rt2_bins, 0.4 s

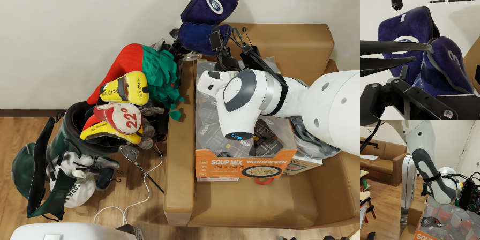R 810 -174 327, 87 -49 -7, -30 -40 -87, 89. Camera 389 243 906, 38 -24 -89, -54 -84 0

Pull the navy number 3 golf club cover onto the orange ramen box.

0 128 128 127 128 128 128 1
